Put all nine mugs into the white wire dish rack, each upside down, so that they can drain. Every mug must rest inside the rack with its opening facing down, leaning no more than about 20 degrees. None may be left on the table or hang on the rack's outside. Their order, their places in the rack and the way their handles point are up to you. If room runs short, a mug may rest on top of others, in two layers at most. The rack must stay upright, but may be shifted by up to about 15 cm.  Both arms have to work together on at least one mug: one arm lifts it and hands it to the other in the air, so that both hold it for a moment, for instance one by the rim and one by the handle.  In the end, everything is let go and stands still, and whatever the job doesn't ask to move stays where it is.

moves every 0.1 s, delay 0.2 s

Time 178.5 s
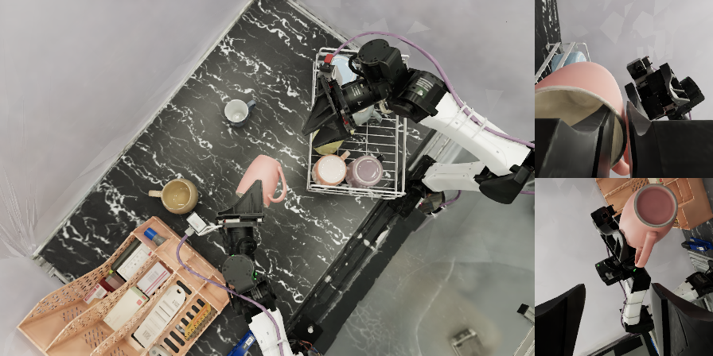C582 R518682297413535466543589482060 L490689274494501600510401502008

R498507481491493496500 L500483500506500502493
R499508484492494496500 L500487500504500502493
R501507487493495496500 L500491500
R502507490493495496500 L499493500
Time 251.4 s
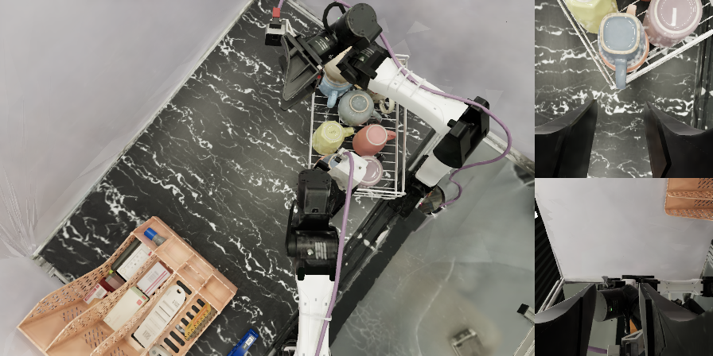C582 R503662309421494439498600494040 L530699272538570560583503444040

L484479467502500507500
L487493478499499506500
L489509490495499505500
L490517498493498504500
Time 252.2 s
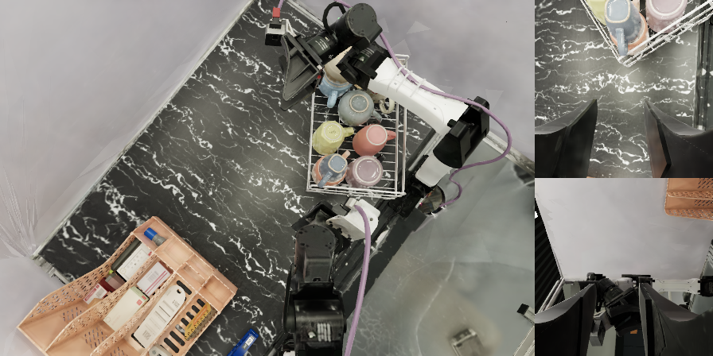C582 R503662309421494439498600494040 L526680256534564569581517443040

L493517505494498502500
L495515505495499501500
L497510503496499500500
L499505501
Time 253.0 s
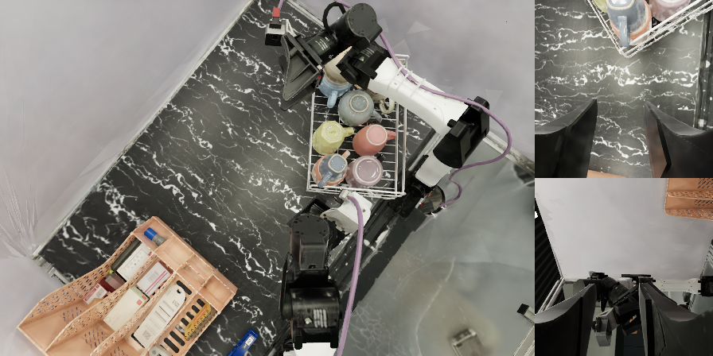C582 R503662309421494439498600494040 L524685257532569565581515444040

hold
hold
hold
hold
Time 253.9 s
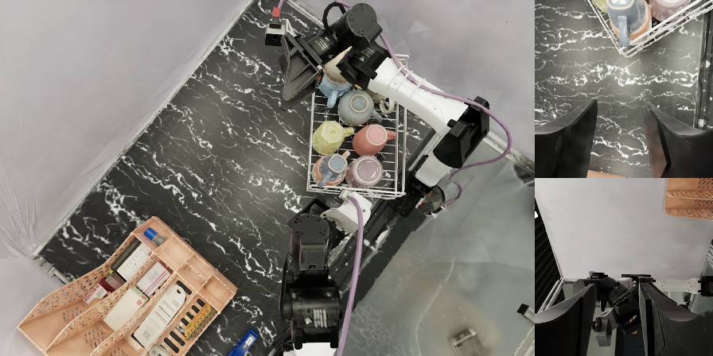C582 R503662309421494439498600494040 L524685257532569565581515444040

done
